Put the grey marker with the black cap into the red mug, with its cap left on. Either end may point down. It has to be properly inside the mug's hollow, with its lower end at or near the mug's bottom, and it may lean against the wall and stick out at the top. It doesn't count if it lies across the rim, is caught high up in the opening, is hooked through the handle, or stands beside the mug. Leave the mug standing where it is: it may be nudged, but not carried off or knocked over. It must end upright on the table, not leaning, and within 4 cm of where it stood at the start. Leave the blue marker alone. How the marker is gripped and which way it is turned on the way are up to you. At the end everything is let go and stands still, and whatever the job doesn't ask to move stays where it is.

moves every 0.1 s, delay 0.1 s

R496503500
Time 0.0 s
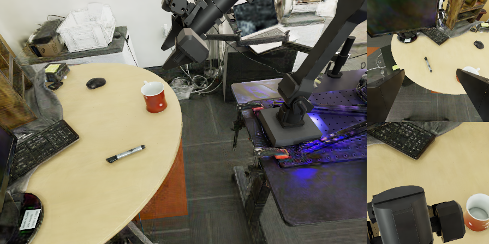C545 R485556362425565492486496599087

R484512498501498498500
R469526497502495496500
R457539496502493495500
R449553497503492494500
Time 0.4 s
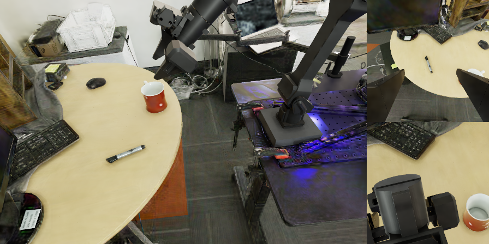C545 R477564361427568490482495598087

R447566499503490493500
R450577501502489492500
R456581502501490493500
R465583503501490494500
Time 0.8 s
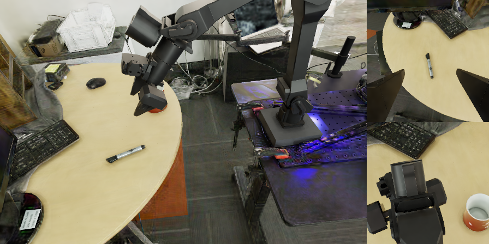C545 R455596361438577482467495594087

R475578504500491495500
R484569505500492496500
R491554504500494497500
R497534502500496498500
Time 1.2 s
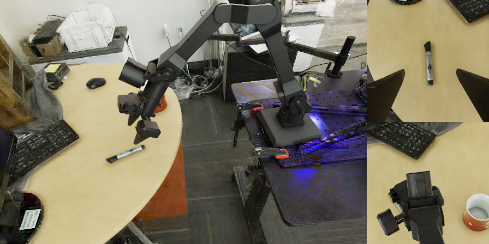C545 R449624363445580475457498590087

R499512500
R499502499
hold
hold
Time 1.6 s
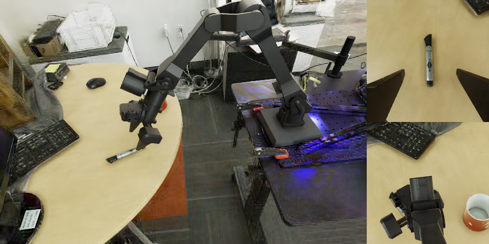C545 R448627363446580474455498589087

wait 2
R498505500500500500460
R498512499500500500460
R498515498500500500468
R498515498500500499490
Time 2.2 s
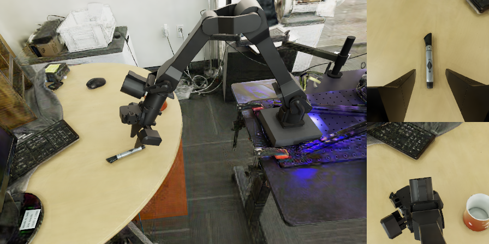C545 R448630363446580474455498589040

R498515498500500499508
R498510498
R498510498
R497511499
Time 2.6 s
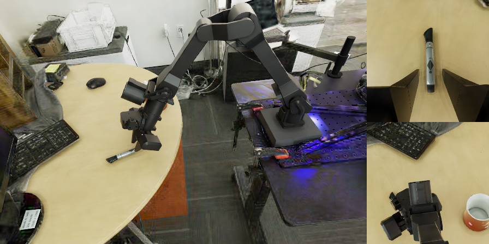C545 R447635362446580474455499589038

R498509498
R499505500500499500494
R498502499500499500494
R499502499500499500466
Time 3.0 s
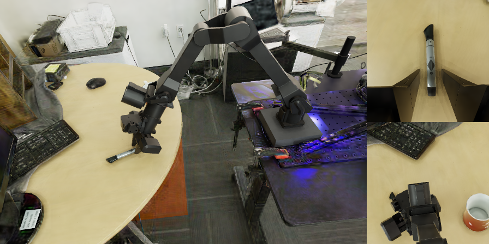C545 R446638362447580474455499589032

R500501499500500500471
R500501500500500500482
R500501499500500500490
R501501500500500500490
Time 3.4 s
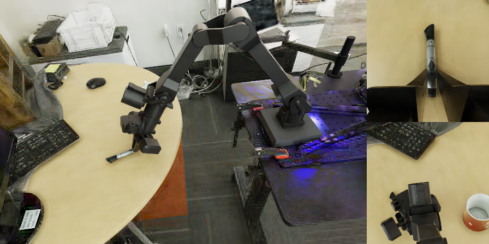C545 R446638362446580474455499589012

R501501499500500500490
R500494500
R500488500
R500488500
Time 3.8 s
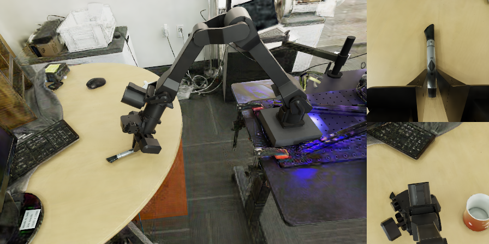C545 R446637362447580474455499589012

R500487501506495502490
R500486500511490503490
R499489500509492503490
R499489501509492503490
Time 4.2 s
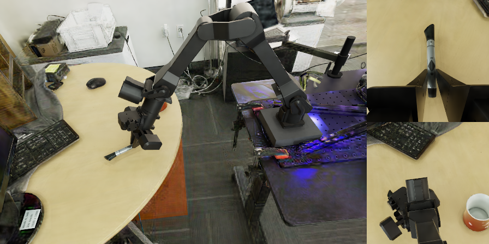C545 R446632361447581476446489583012

R500488500511490502490
R499489501509492502490
R500496499503497501490
R500500500
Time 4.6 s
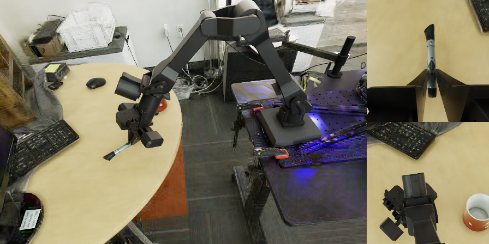C545 R446629361447582479439480576012

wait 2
R499498499
hold
R499499501
R498497504503499501490
R497497507505497501490
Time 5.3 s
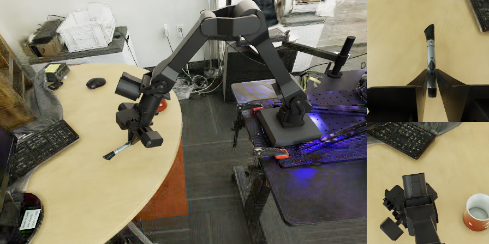C545 R446628362447582479439479576012

R496495510507495501490
R494492515509495501490
R493490517512493501490
R493490520514492501490
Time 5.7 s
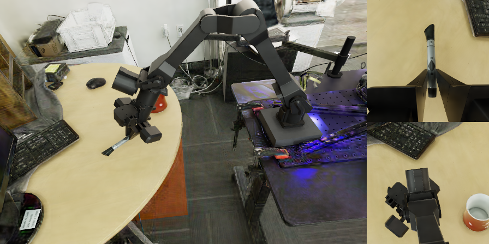C545 R444626366446583484434471569012

R493488524515491502490
R493486526516490501490
R494484528518489500490
R495482529520488499490
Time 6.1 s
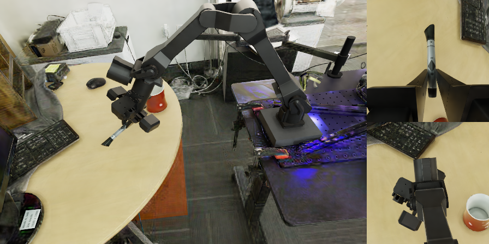C545 R441621375446584493426457552012

R496481531520487499490
R497480532521486498490
R500479533521486496490
R502478534521486495490
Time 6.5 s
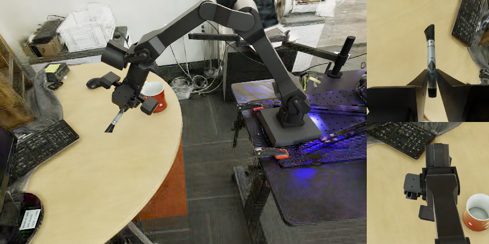C545 R440613389448585508417447519012

R503478534521485494490
R504477534521485494490
R507477533521485493490
R509477532520486491490
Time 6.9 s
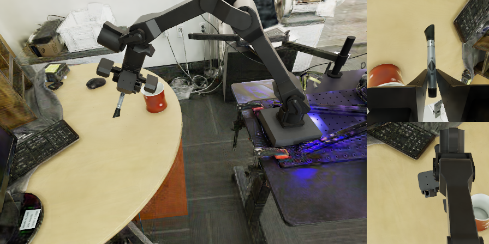C545 R441604402451585520413453486012

R510476531519486490490
R511477530518486490490
R512479527517487490490
R512480525516488490490
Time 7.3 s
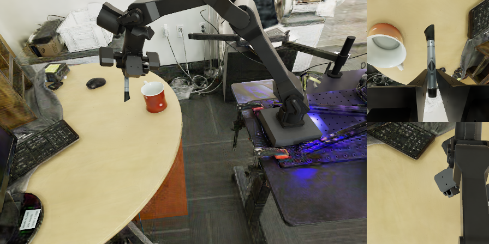C545 R446595415457585531414471458012

R513482524514489490490
R513482522512489490490
R513484519511490490490
R512486515510492491490
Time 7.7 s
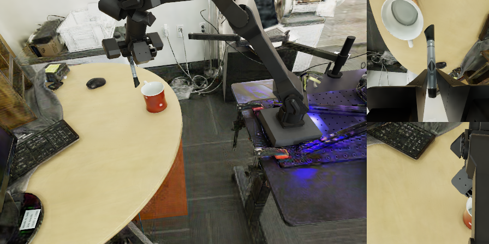C545 R451587424462584539419491442012

R510489513508493493490
R508490511506494495490
R505493507504496496490
R503496505503498497490
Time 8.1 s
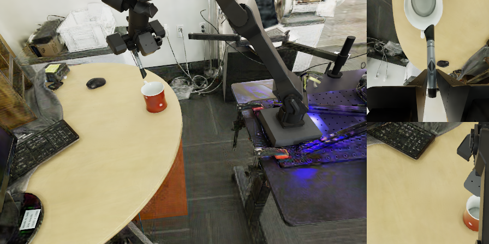C545 R454583429464583543425502434012

R502499502
R501501501
hold
hold
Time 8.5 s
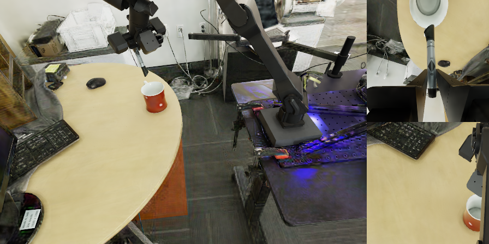C545 R454583429465583544425504434012

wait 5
R500505499
R500512499
R501515499
R501516499
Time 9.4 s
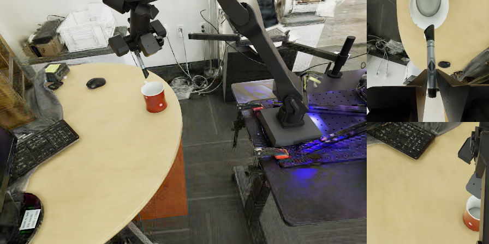C545 R454587429466583544425504434011

R501515499
R502515500
R502513500
R502513499
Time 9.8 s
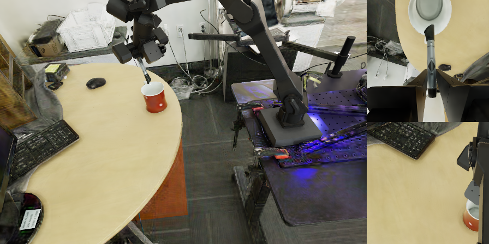C545 R455593428466583544425504434011

R502513497
R502515498
R502516498
R502515497
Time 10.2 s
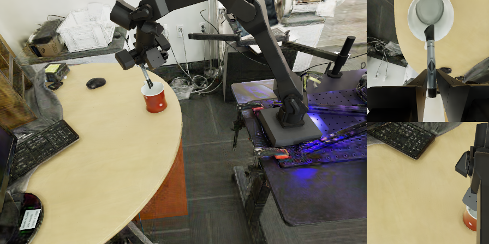C545 R456597427466583544425504434011

R502514497
R502513497
R502512497
R502514497
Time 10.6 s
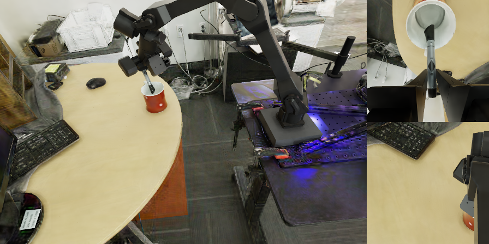C545 R457603426466583544425504434011

R502514497
R502514498
R502515497
R502515497
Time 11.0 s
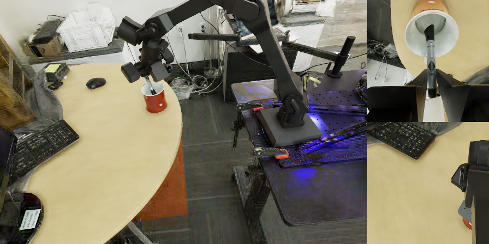C545 R458608425466583544425504434011

R502512497
R503513498
R502513497
R501509499
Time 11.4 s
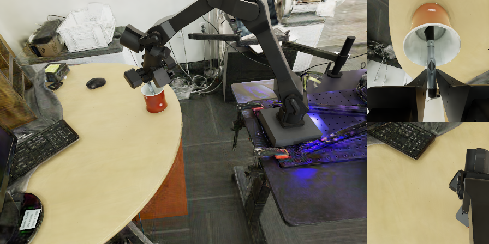C545 R459614424465583544425504434011

R500504499
R500502500500500500530
R501502500500500500530
R500501500500500500526
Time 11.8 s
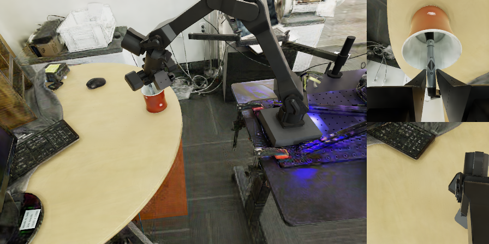C545 R459615424465583544425504434037

hold
hold
hold
hold
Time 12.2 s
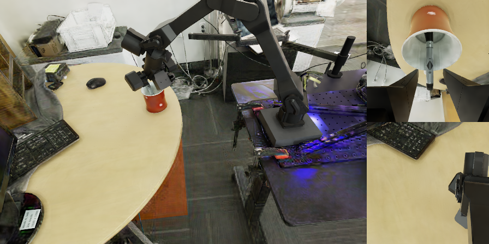C545 R459615424465583544425504434041

hold
R502494498500500500508
R504489497500500500508
R503488497
R502489496500500500510
R502487495500500500513
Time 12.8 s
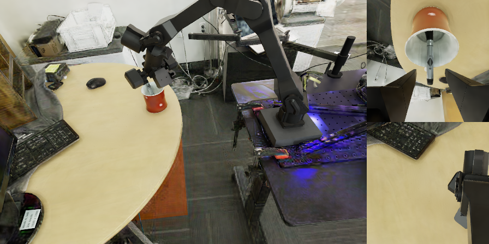C545 R460611423465583544425504434056

R503485495500500500505
R503485496
R503486496
R503486495
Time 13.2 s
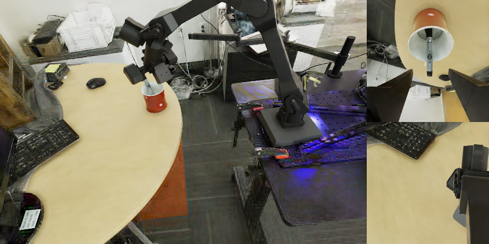C545 R461605421466583544425504434060

R503486494
R503488497
R502493499
R500498499
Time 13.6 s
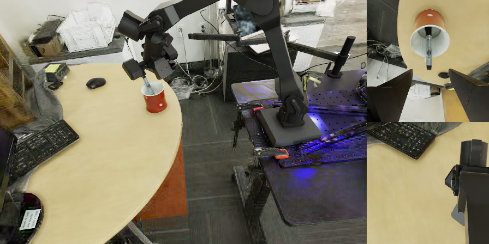C545 R462601420465583544425504434060

hold
hold
hold
hold
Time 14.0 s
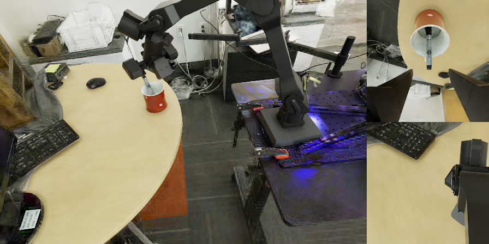C545 R462601420465583544425504434060

hold
hold
hold
hold
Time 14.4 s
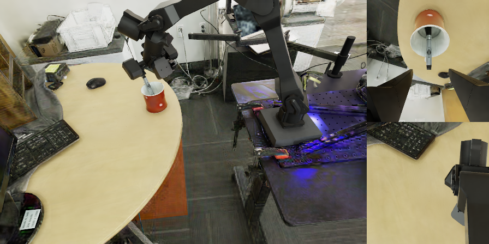C545 R462601419465583544425504434060

hold
hold
hold
hold
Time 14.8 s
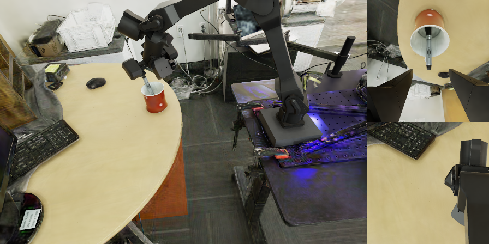C545 R462601419465583544425504434060

done
